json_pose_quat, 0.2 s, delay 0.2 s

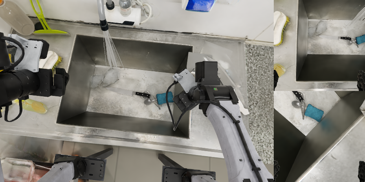R 327 -184 478, 26 3 -97, 67 -73 15, 94. L 280 258 694, 47 -3 -88, -1 -100 2, 94. Camera 142 0 1153, 25 3 -97, 11 -99 0
{"right": {"position": [0.327, -0.184, 0.478], "rotation": [0.033, 0.922, 0.366, 0.126], "gripper": 0.094}, "left": {"position": [0.280, 0.258, 0.694], "rotation": [0.014, 0.970, -0.004, 0.244], "gripper": 0.094}}

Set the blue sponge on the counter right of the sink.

{"right": {"position": [0.366, -0.149, 0.350], "rotation": [0.082, 0.800, 0.591, 0.064]}}
